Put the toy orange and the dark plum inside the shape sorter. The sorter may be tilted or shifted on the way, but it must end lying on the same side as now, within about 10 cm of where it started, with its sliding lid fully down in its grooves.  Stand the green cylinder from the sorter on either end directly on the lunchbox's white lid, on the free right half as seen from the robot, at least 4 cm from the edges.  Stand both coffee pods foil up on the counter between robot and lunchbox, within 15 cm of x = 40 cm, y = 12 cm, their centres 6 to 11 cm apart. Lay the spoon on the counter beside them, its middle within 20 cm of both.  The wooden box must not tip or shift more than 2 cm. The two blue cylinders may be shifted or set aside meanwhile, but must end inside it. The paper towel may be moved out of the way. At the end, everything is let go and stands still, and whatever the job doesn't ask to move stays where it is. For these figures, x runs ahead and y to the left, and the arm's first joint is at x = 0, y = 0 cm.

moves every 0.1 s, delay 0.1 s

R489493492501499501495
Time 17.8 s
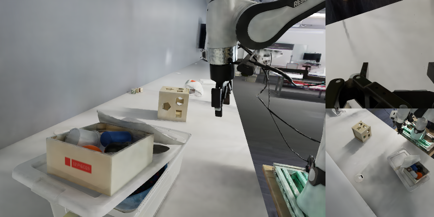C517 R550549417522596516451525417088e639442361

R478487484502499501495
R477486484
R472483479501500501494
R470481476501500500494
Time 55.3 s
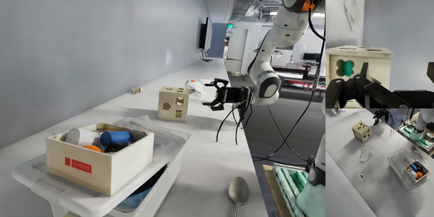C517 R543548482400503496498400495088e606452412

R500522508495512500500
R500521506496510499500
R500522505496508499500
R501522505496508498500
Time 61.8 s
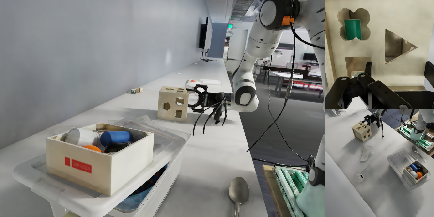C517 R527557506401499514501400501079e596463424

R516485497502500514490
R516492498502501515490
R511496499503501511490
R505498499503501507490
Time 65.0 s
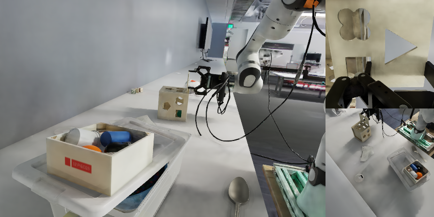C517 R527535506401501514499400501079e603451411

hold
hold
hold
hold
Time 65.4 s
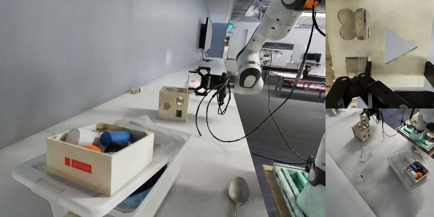C517 R527536506401501514499400501079e603451410

R500484500
R500470500
R500454500
R500444499501499500490
R498454497503493495490
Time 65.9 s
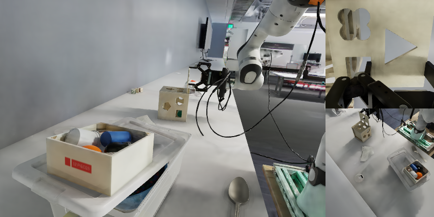C517 R527526506401501514499400501079e606449406

R496468495505487490490
R493483497507482486490
R490492500508480485490
R488497501508479484490
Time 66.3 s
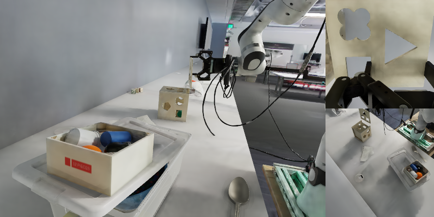C517 R527517502401512499488401494079e609446402

R486501501508479484490
R485504500508478485490
R485506499508477485490
R485508498509477485490
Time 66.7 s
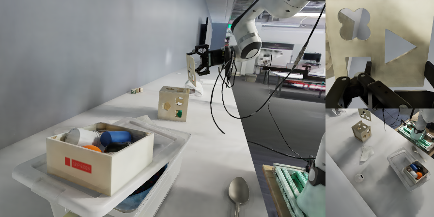C517 R524515500406529482474405481079e607447404

R485509498509477485490
R485510497509477484490
R485511497509477484490
R485512496510477484490
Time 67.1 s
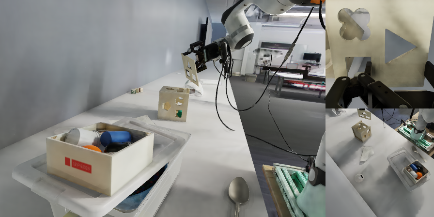C517 R520516498417546468465413465079e603450407

R484513496510477485490
R484514495511477485490
R484515494511477485490
R485517494512477485490
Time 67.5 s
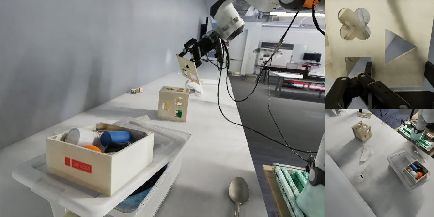C517 R517517495433563461460425447079e598452410

R485518493513477485490
R486519493513477486490
R487520492514477486490
R488521493514477487490
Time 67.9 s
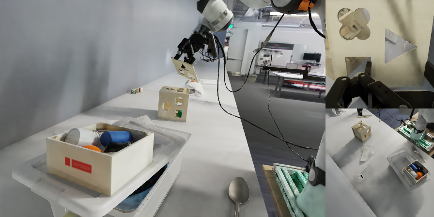C517 R512520492452578460461440430079e593454410

R488522493515477487490
R487523495515477488490
R486524496516478488490
R486526497517478489490
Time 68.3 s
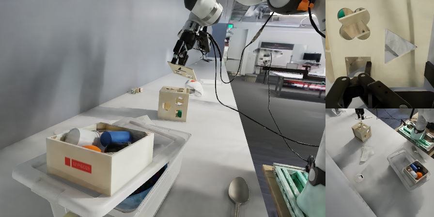C517 R509523489470589466469458415079e589455408

R487527497517478489490
R488528497517478489490
R490529496517479490490
R491531495517479490490
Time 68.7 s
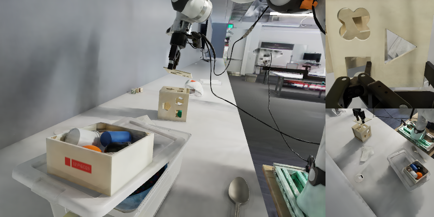C517 R505528488487597481482479404079e585455404

R493533493517479490490
R496536491514482492490
R498536490509486495490
R502535490505489496490
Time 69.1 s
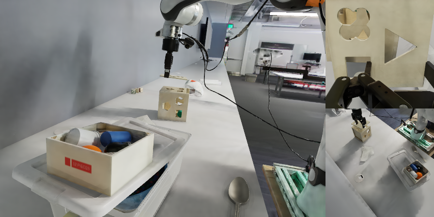C517 R501536487497600497495497400079e582455400

R504532493503491497490
R505525494502492498490
R504521494500494498490
R504518494499495498490
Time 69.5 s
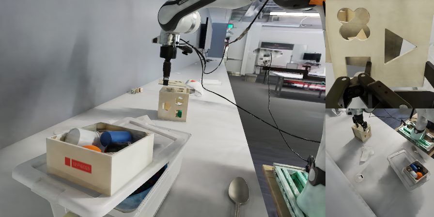C517 R501542487499600501499501400079e582454399

R504517495499495499490
R503518496499495499490
R503519495499495499490
R503519495499496499490
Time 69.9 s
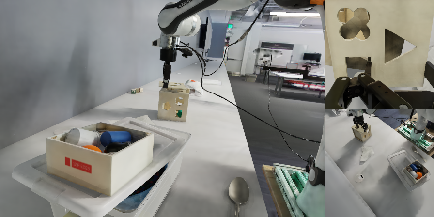C517 R501545486499600501500501400079e582454399

R503517495498496499490
R503514496498496498490
R502512496498496498490
R501511497499496499490
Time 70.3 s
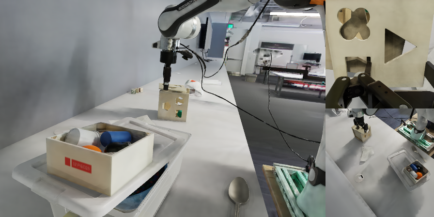C517 R502547486499600501500501400079e582454399

R502511497499496499490
R502511497498496499490
R502509498499496499490
R501506500
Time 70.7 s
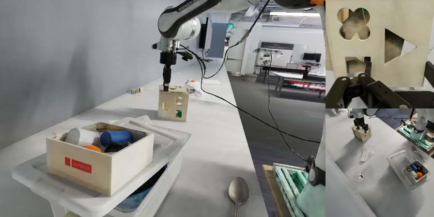C517 R502548485500600500503500400079e582454399

R501504502
R500502503
R500501503
R499500502
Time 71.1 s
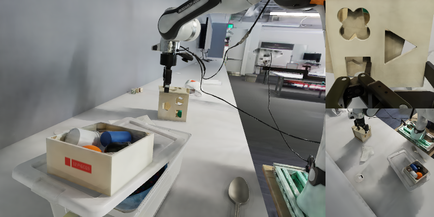C517 R502549485500600500504500400079e582454399

hold
hold
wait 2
R499500501500501499514
R499499501500501499510
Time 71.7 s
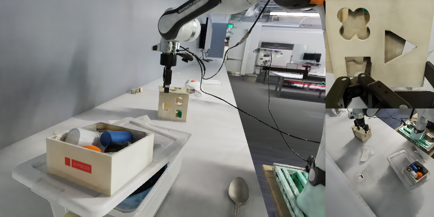C517 R502549485500600500504500400079e582454399

R499499501500501500510
hold
R501484500
R502468499
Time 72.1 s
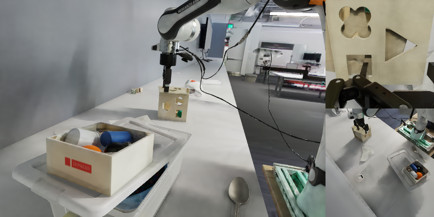C517 R502549486499600501505501400088e582454399

R516464499499503504500
R531464498499504509500
R542471496498505511500
R550481493498505515493
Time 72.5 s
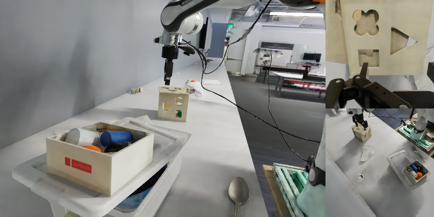C517 R506539489495600503501503400088e587451398

R552491490498505518493
R552499487498505519500
R553502485498504520500
R553503485499504521500
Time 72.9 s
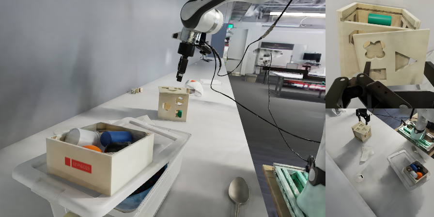C517 R520537492480598504495503400081e600445393

R549503485499504521500
R547508487500504523495
R545514489501504525495
R533513489501503520500
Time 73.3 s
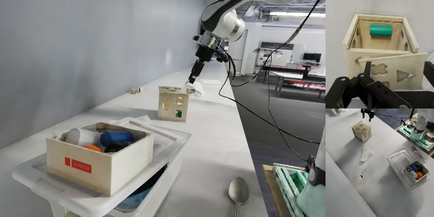C517 R533538492460592505489501401076e611442389

R527522492501502520500
R520528495502502522500
R513524496502501518500
R509532500502501517500
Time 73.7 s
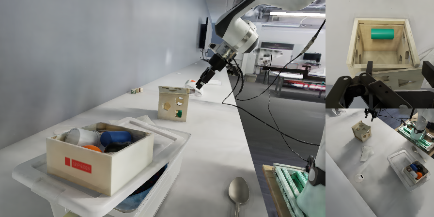C517 R540545492442582507487499401076e615441389

R502535503503501516500
R498538505503500516500
R498531503502500511500
R497526503502499510500
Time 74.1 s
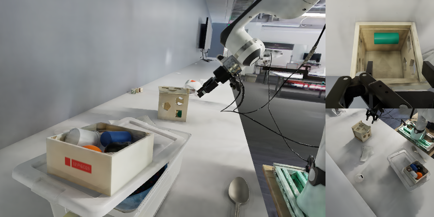C517 R541555494431572510485500401076e611443392

R495520503502499510500
R495516504502499510500
R497514506501499509500
R498511507501499508500
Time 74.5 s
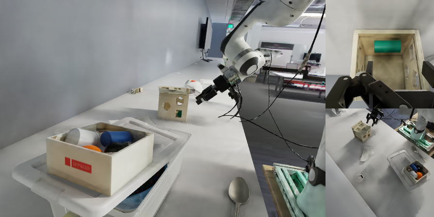C517 R540562494426567510486499401076e605445397

R498508507502500508500
R498506506502500507500
R498506505502500507500
R499505505501500507500
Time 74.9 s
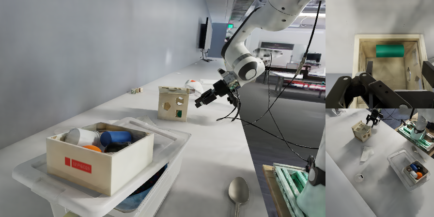C517 R540566495423563510486499401076e602447400

R499504505501500506500
R500502504502500505500
R499499503502500504500
R499497502502500504500
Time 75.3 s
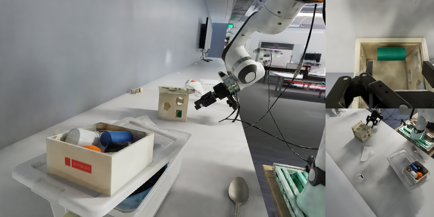C517 R540568496422562510487499401076e600448402

R499495502501500504500
R499495501501501504500
R500495501501501504500
R501496501
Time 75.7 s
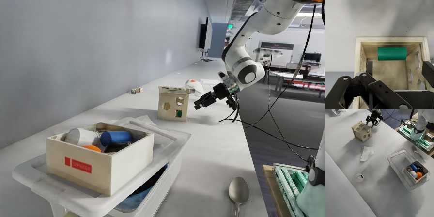C517 R539567497421560511486500401076e600448402

R501498500
R501499499
R501500498
R500501497
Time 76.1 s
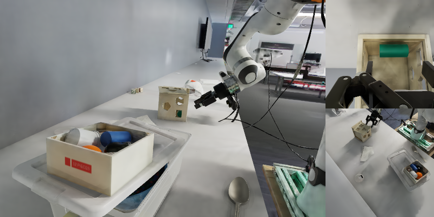C517 R539566497420559511486500401076e600448403

R500501497
R500500498
hold
hold
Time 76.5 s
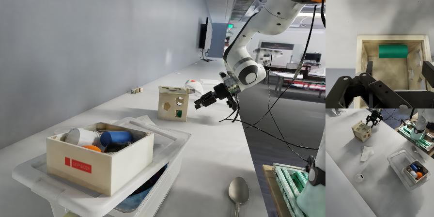C517 R540567497420559511486500401076e599448403

hold
R489507500
R479514500
R479516500
R476520502
R477520505
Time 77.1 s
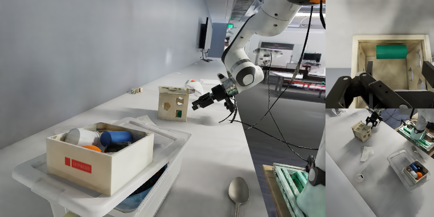C517 R535569495419557511486499401076e597450404

R478518508
R481516508
R484514508
R486512508
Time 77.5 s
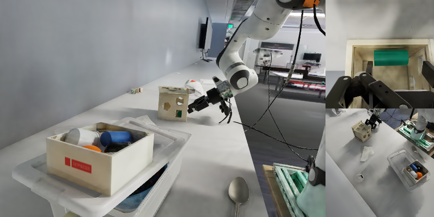C517 R530573496419557511486499401076e593452406

R487511507
R487510507
R487510506
R487510506
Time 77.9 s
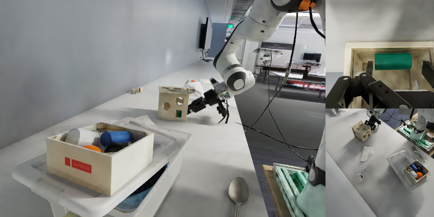C517 R528575497419557511486499401076e591454407

R489509506
R492508505
R494506505
R495505505
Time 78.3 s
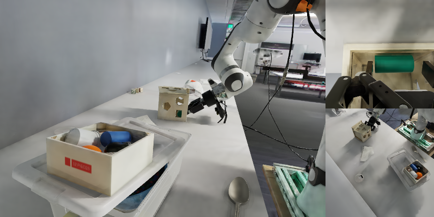C517 R526576497419557511486499401076e589454407

R495504504
R496504504
R496505504
R498504503
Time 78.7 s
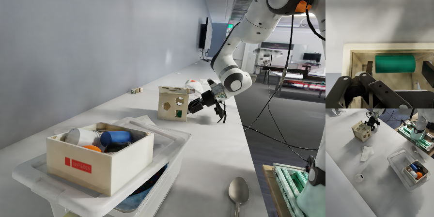C517 R525577497419558511487499401076e589455408

R500503503
R501502502
hold
hold
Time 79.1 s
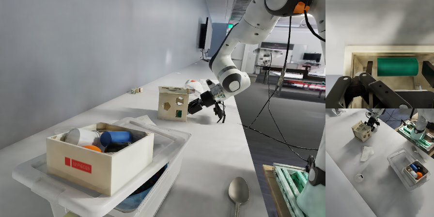C517 R525578498420559511486500401076e588456408

hold
hold
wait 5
R500498499500500500460
R500498499500500500460
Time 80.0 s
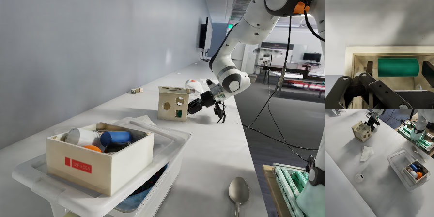C517 R525578498420559511486500401073e588456408

R500498499500500500460
R500499499500500500460
R500499499500500500460
R500499499500500500460
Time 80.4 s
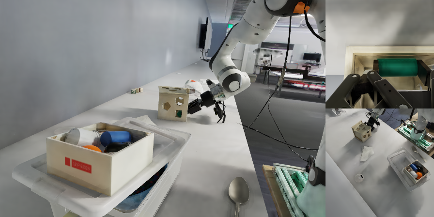C517 R525578498420559511486500401060e588455408

R508491498499500498460
R515483497499500496490
R525481495498500489490
R532482492497499483490
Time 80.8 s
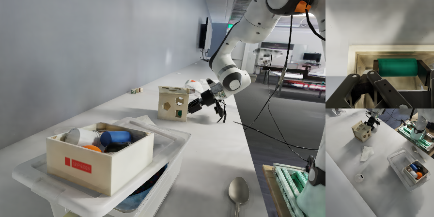C517 R527576499423563512485500401060e590454406

R536484489497499479490
R536487487497499477490
R536491485496500476490
R536494485496500476490
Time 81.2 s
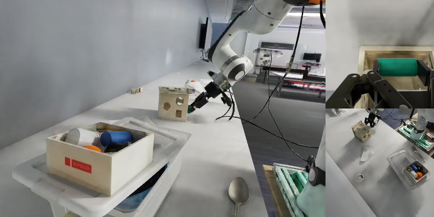C517 R538572499440579509486501401060e595449401

R534498484495502476490
R532501483495503476490
R530505482494505477490
R529507481494506477490
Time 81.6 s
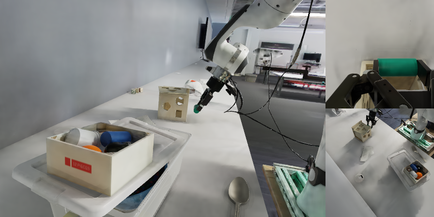C517 R547570496462592507483501401060e599447397

R529508481494507477490
R529509482494507476490
R528509482494507477490
R526509482493506480490
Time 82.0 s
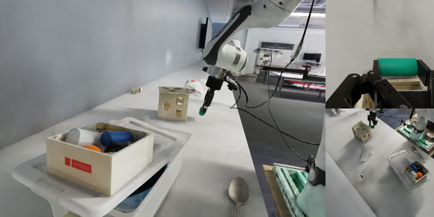C517 R553572493484599506477502403060e599446395

R524508485494505483490
R520509489495504488490
R516510493496503491490
R514513495496502493490
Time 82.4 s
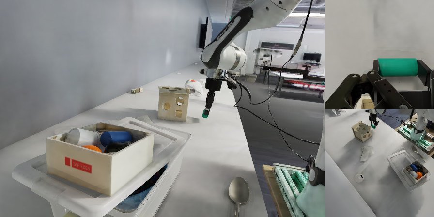C517 R556573490494600504473502404060e598446395

R514514495496501494490
R513515495496500494490
R512514496496500495490
R510511496497500495490
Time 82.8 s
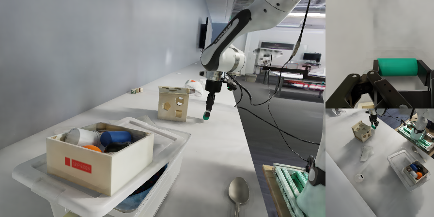C517 R557576489497600503472502404060e597446395

R509508497497500496490
R508506497497500497490
R507505498497500497490
R507505497497500497490
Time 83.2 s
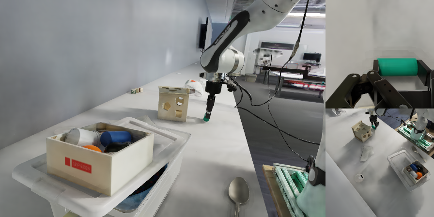C517 R558577489498600502472502404060e596447396

R507505498497500497490
R506504498497500497490
R505502499
R502500500
hold
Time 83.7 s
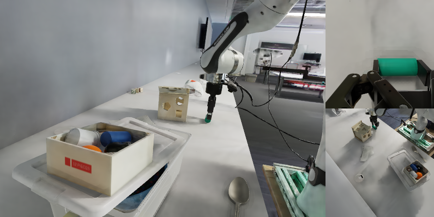C517 R559578489500600500472500404060e595447396

hold
hold
R500500500500500501514
R500500500500500501514
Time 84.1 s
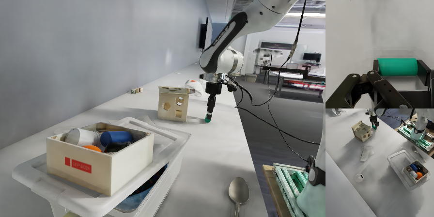C517 R559578489501600500472500404060e594448396

R500500499500500501514
R500500499500500501507
R497489494
R495478488
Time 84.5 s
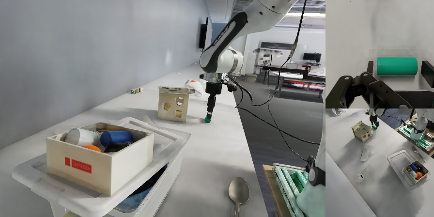C517 R559578489501600500472500404074e595447396

R493470484
R492464481
R495472484500524501500
R499482487501547501500
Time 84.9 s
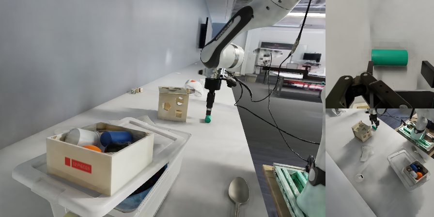C517 R556570486500600500468500405074e599445394

R503492490501563500500
R504498491500571499500
R503499493500575499500
R502499494500576499500
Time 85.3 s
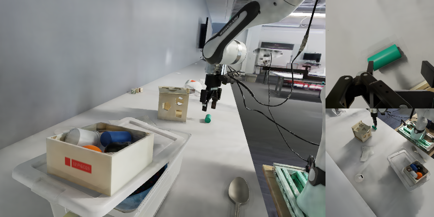C517 R556569485500600499417500445074e603444392

R502499495501577499500
R503499495501575499500
R503499495501556499500
R503499495501534499500
